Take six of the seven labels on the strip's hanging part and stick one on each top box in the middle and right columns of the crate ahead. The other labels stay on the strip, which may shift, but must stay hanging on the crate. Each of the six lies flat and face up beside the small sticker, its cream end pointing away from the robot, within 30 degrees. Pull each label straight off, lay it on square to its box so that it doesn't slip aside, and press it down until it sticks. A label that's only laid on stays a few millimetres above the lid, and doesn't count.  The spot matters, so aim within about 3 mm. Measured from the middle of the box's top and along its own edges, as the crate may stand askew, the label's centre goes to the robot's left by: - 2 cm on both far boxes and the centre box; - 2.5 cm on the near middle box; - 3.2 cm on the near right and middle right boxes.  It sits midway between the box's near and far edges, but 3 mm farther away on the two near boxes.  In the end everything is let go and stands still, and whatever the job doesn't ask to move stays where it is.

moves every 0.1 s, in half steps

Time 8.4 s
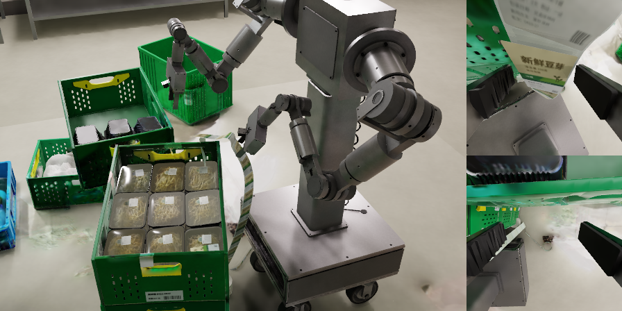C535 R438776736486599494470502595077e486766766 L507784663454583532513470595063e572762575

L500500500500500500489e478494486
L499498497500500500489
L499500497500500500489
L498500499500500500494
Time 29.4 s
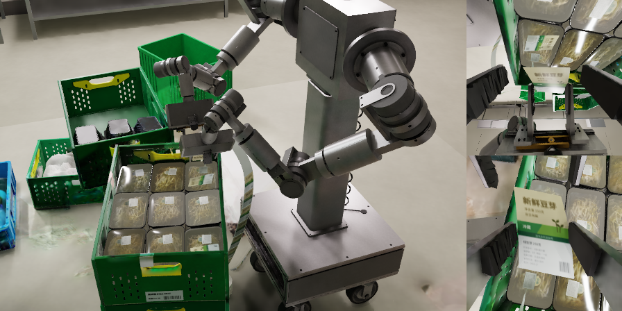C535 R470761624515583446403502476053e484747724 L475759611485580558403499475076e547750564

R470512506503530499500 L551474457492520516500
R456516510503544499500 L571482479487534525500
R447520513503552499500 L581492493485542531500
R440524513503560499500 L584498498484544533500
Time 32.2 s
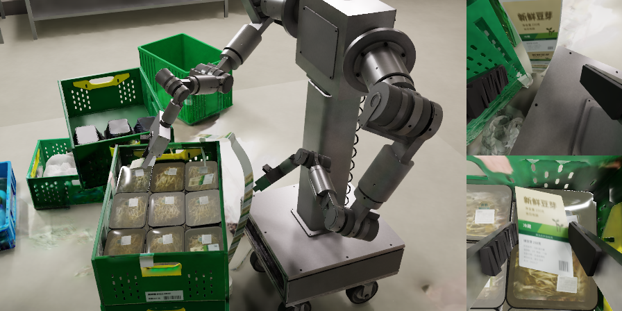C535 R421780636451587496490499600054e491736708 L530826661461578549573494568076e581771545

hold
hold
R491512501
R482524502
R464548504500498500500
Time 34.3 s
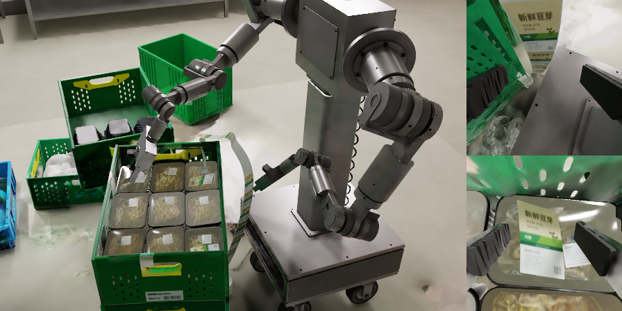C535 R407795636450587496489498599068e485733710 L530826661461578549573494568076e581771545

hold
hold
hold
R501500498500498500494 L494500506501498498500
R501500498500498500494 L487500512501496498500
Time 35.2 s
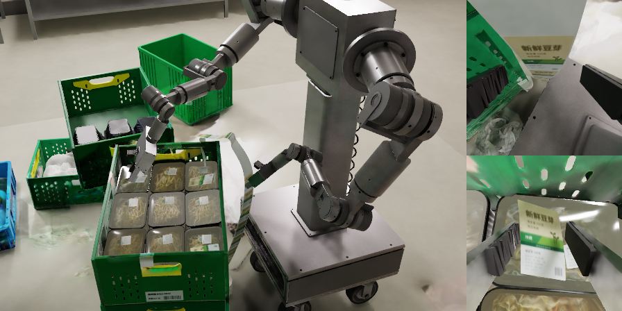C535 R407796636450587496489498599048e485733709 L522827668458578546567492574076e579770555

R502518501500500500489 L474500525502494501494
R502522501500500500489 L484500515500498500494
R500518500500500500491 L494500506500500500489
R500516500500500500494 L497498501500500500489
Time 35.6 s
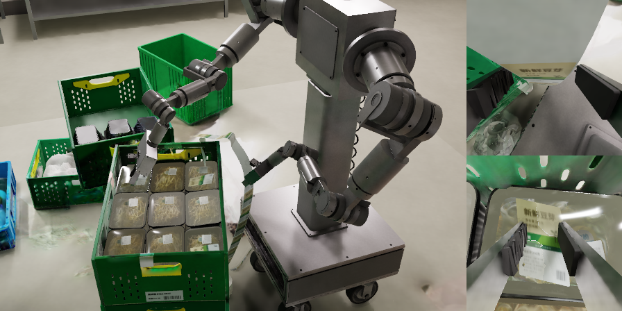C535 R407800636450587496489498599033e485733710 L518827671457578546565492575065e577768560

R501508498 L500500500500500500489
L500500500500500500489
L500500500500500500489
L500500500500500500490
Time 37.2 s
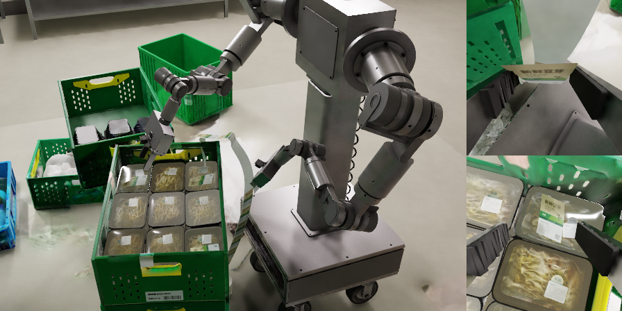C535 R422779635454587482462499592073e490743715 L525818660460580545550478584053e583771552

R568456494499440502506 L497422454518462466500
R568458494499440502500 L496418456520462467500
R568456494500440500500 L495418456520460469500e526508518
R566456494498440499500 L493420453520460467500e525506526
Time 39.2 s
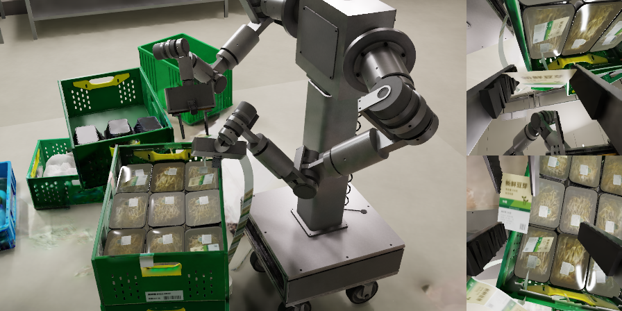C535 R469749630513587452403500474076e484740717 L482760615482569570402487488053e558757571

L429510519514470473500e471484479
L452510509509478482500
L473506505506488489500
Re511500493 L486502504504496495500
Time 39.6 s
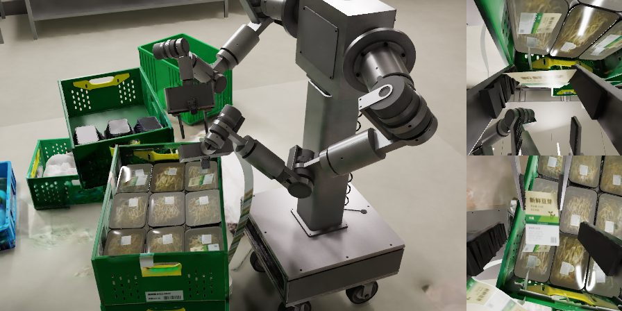C535 R469749630513587452403500474076e485740716 L473762617481567572403500474053e554755569

Re511500493 Le498502487
Le500504487
hold
hold
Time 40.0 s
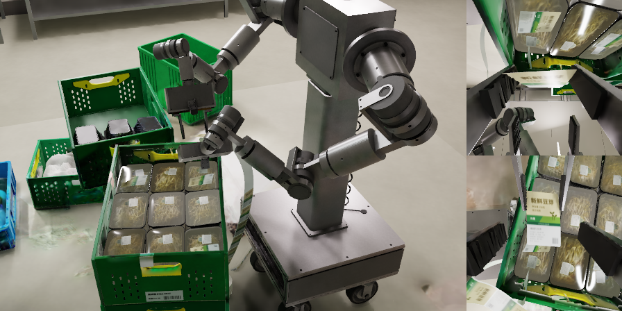C535 R469749630513587452403500474076e486740716 L472762617481567572403500474053e553755568

hold
hold
hold
hold
R502512494
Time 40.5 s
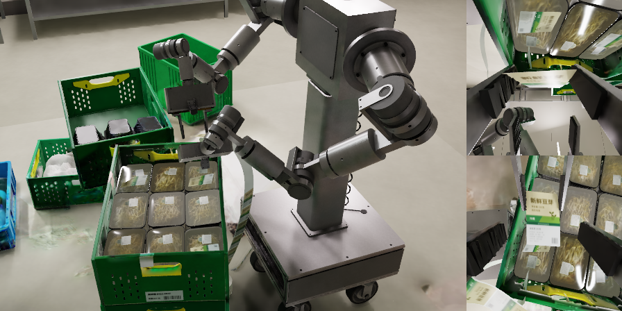C535 R469750629513587452403500474076e486741716 L472762617481567572403500474053e553755568

R505524487501498498500
R505542479
R507556475501500496500
R508544484501500496494
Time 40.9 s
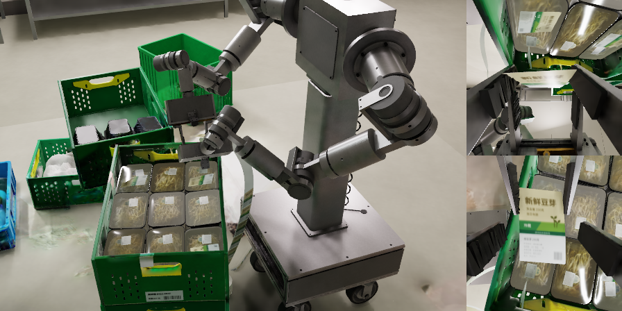C535 R470759625515586452404502474074e489743716 L472762617481567572403500474053e553755568

R506526489500500500494
R502512494500500500489
R500504500500500500489
R500500500500500500489
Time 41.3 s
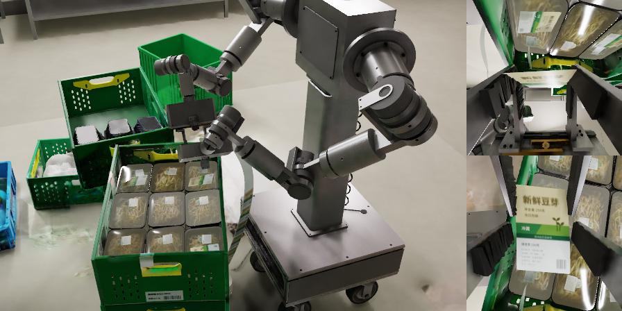C535 R471761624515586452404502474059e490744716 L472762617481567572403500474053e553755568

R500500500500500500489
R500500500500500500489
R500500500500500500490
R500500500500500500491
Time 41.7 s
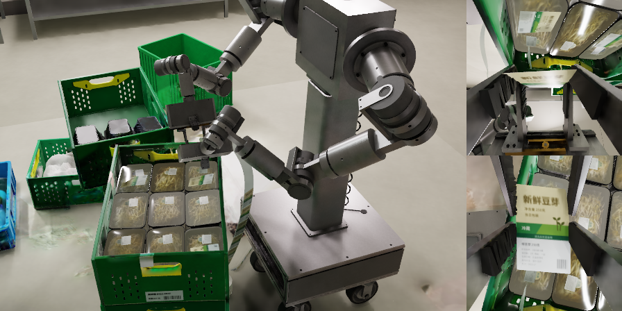C535 R471761624515586452404502474053e490744716 L472762617481567572403500474053e553755568

R500500500500500500494
R500500500500500500504 L500500500500500500523
L501500498500500500523
L505494487500500500506
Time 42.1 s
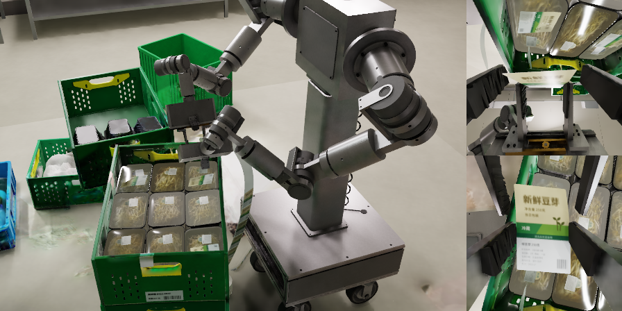C535 R471761624515586452404502474053e490744716 L472762617481567572403500474076e554755568

L507488475e498506463
R496504501500506500500 L510480455498502506500e493506447
R493508502500514500500 L513476434495506509500
R485518507503530499500 L505482449489522526500
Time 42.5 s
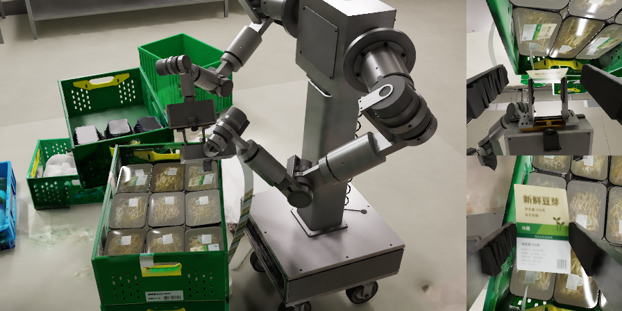C535 R469763624510587451402502483053e491746717 L475757607480567571402493480076e552756557

R476526508503544497500 L496488464484536545500
R471532511503554497500 L494492468482542551500
R467538514505562498500 L494492468479546554500
R470540513505564498500 L492492468478546556500
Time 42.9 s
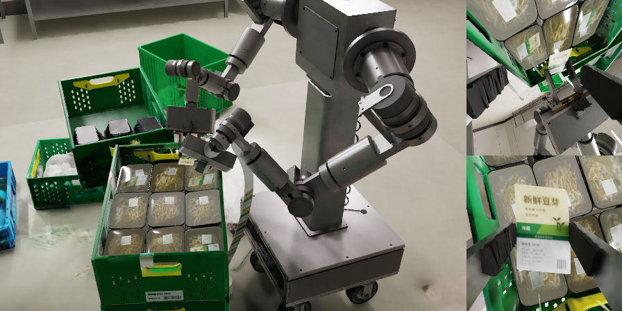C535 R462769627493588453402503521054e497750719 L474755601477569569410458512076e552756548

R470538513505564498500 L492494469478546556500
R468538512505564498500 L494494470479548554500
R468538512503564497500 L494494468479548554500
R470538513504564495500 L492492468480546557500
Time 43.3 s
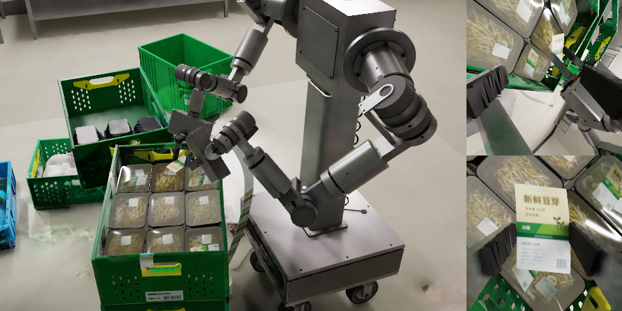C535 R453779630471590468431504572054e505751716 L472753594471568567454429553076e552755536

R470538513506564496500 L492492468481546555500e511502464
R468536512505564498500 L494494468479546554500e510500465
R468534512505564498500e488472474 L493492472480546557500
R473530510505556498500e476470477 L494494470478546556500
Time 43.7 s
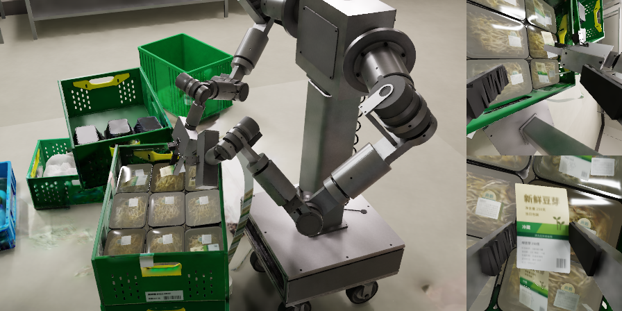C535 R446787633462592489474501597054e506746711 L470751587466565568511431571076e555755526

R473524510504548499500 L494494468479546554500
R483516507502532501500 L494494468479546554500
R490508503500516500500 L494494468479546554500
R497504501501508498500 L494492470481546555500
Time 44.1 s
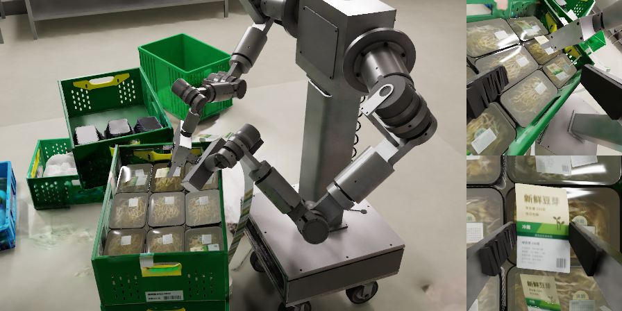C535 R443791635461592498495500600054e504742707 L469750581464561571562459567076e557754517

L492492469480546557500
Re485502507 L495494473481540548500
Re482504509 L496494475483536543500
R495500502 L496494482489526530500e500496494
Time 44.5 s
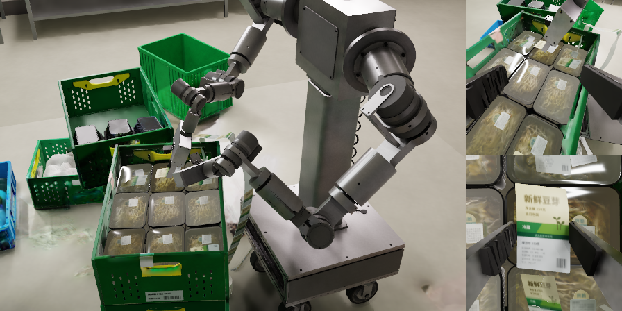C535 R443790635461592499496500600054e502741707 L468748575465558573588495547076e559752511

L498496489495514515500e499500502
L499498497497506508500
hold
hold
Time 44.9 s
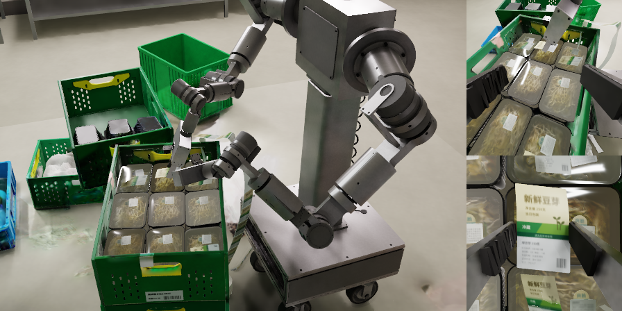C535 R443791635461592499496500600054e502741707 L468748575465558574590500543076e558752511

hold
hold
hold
R498510499499500502500
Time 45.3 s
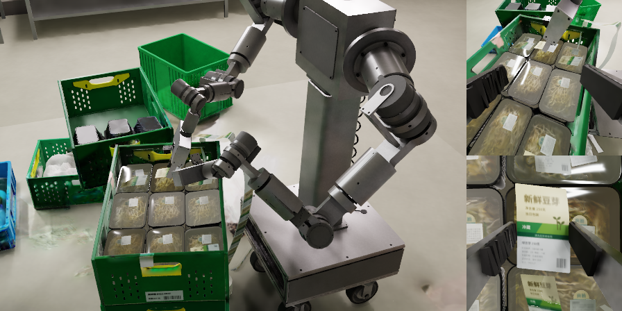C535 R443791635461592498496500600054e502742708 L468748575465558574590500543076e558752511

R496520499499498504500
R497530501
R497536501500498500500
R499528502
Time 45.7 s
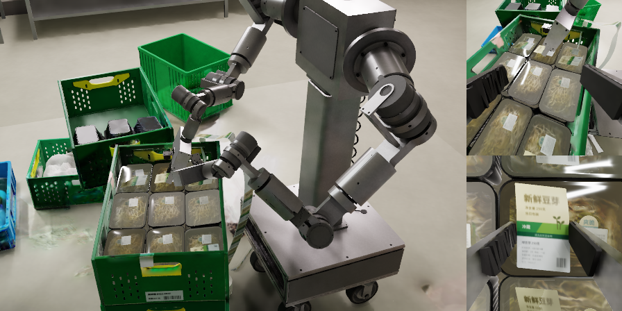C535 R442797635460592497494500600054e502744709 L468748575465558574590500543076e558752511

R501520503e492508512
R502510501e490506509
hold
R500500500500500500515
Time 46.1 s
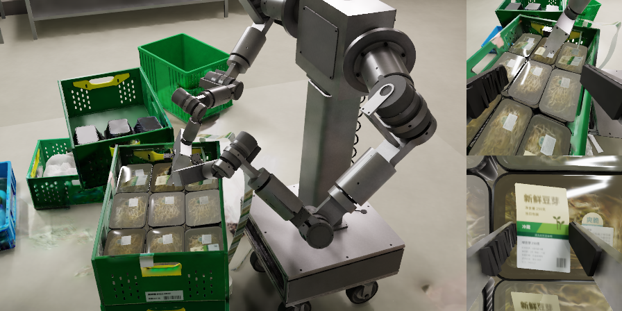C535 R442799635460592497494500600059e501745710 L468748575465558574590500543076e558752511

R498500499500500500515
hold
hold
R494492500
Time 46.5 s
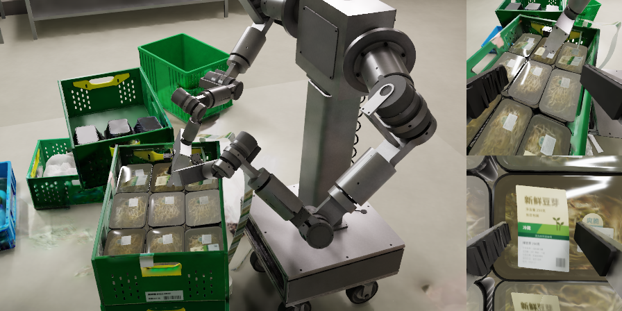C535 R442799635460592497494500600068e501744710 L468748575465558574590500543076e558752511

R487482500
R485478499
R485480499e478492503
R490488499e482496504
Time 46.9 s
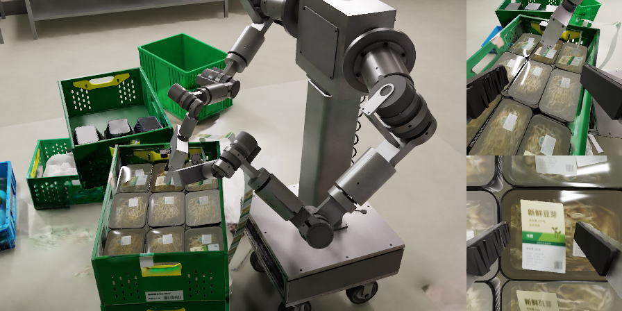C535 R439795635460592497494500600068e498742710 L468748575465558574590500543076e558752511

R494496500
hold
hold
R500500500500500500494
R500500500500500500494
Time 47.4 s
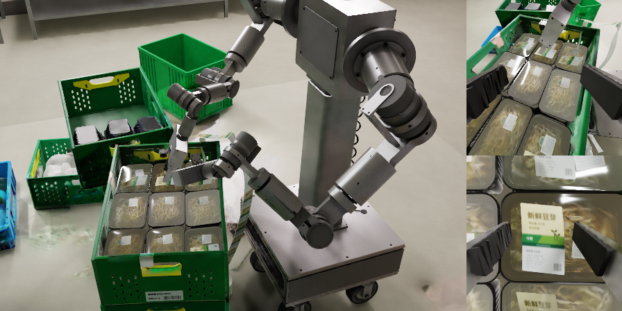C535 R439794635460592497494500600064e497742710 L468748575465558574590500543076e558752511

R500500500500500500489
R500500500500500500489
R502508501500500500489
R502516501500500500489
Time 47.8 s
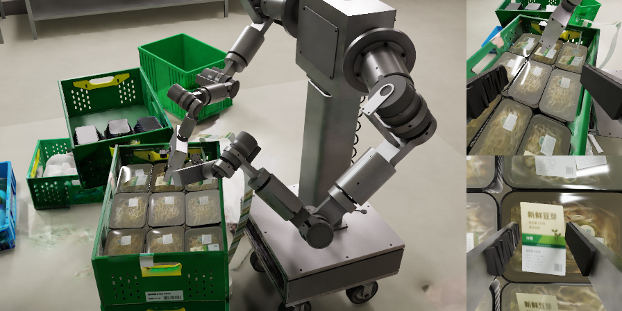C535 R439796635460592497494500600047e498743710 L468748575465558574590500543076e558752511

R502520501500500500489
R500522500500500500489
R500522500500500500490
R502518501500500500494
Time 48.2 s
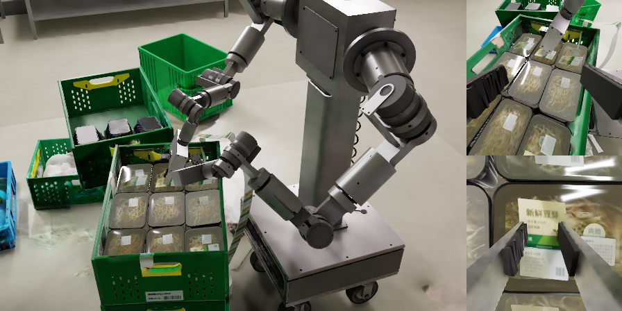C535 R439800634460592497494501600032e498743711 L468748575465558574590500543076e558752511

R502510501
hold
hold
hold
R506488502
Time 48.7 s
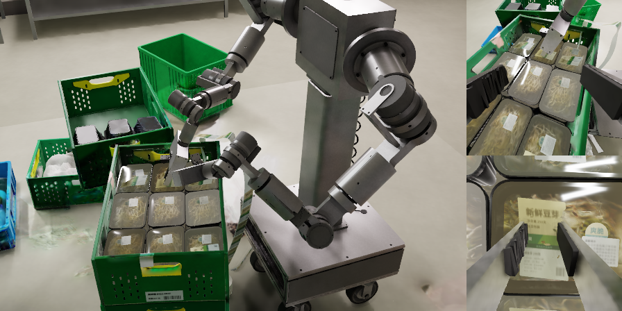C535 R440800635460592497494501600031e499744711 L468748575465558574590500543076e558752511

R510474501
R523444500
R536420500500496500500
R559420500505482498500
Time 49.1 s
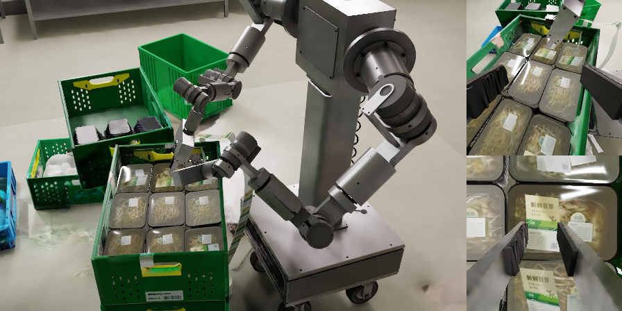C535 R447787635461592497491499600031e500743709 L468748575465558574590500543076e558752511

R580424503512472496500
R587436501514468496540
R591444501515464495540
R592448503517462495519e503486484
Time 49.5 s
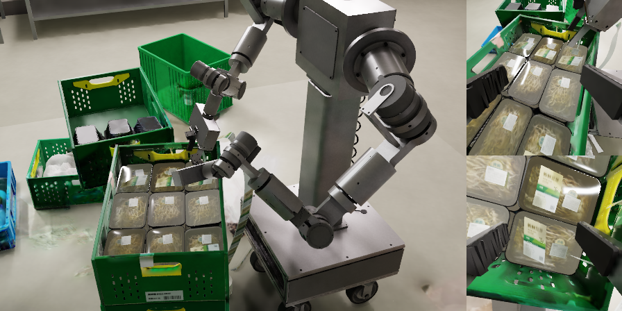C535 R464775636465594498469490594071e504742706 L468748575465558574590500543076e558752511

R590448502517462495506e502482484
R588446504517462495500
R592446503515462495500
R594460504515460495500
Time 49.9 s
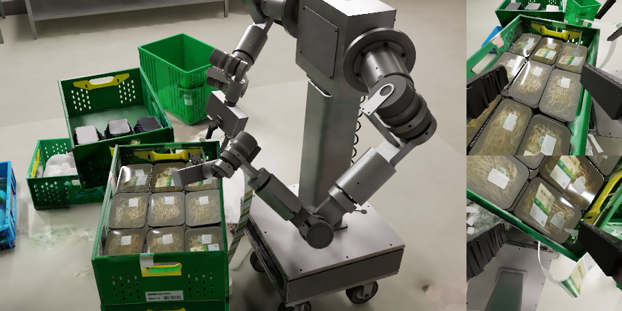C535 R488762638470595501439480576076e507737701 L468748575465558574590500543076e558752511

R595472506517458493500
R595498515519456494500
R591520518519456494500
R585546524517460493500
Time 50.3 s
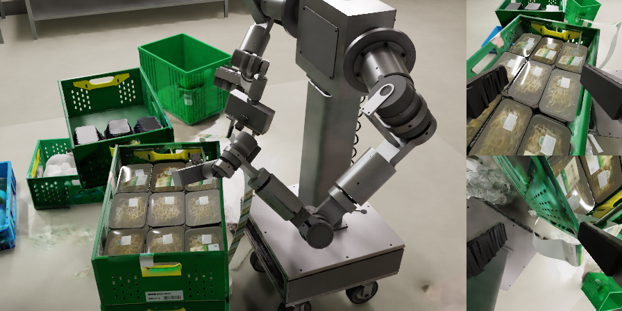C535 R508764641474596506416474548076e514737700 L468748575465558574590500543076e558752511

R577564527517460493500e520534520
R571572527517460493500e515534522
R567576528517462495500
R560584530519462494500
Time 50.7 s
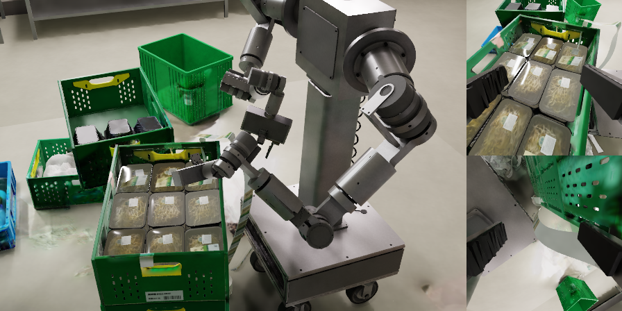C535 R524780647476596511405474517076e519745705 L468748575465558574590500543076e558752511

R551588529519462494500
R539592529517462493500
R526596528517460493500
R511600527519460494500
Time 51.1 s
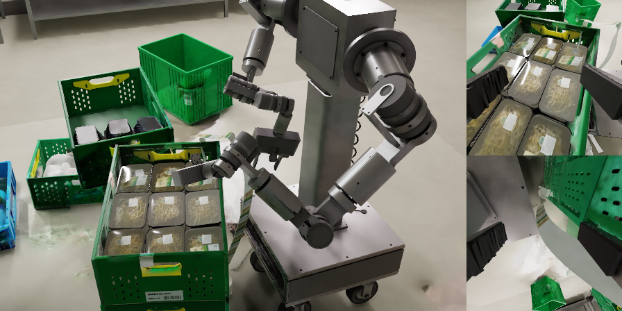C535 R531801653476596517404479483076e522752711 L468748575465558574590500543076e558752511

R501604526519462494500
R495604526517464495500
R491602524517464495500
R491604524517462493500e529522525
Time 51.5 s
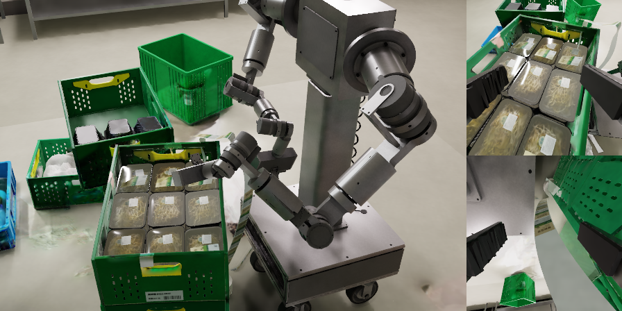C535 R531822657475594521411486457076e522756716 L468748575465558574590500543076e558752511

R493604525517462493500e543522524
R500592525517468493500
R497580520514472496500
R495554513510480497500
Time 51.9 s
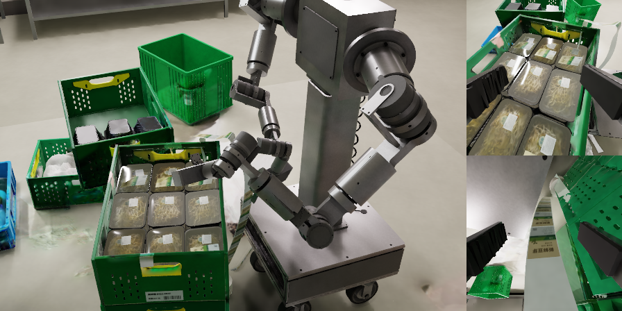C535 R529844662472593526426497433076e529759719 L468748575465558574590500543076e558752511

R497530508507488498500e534504506
R499514502e531504507
R509504503
hold
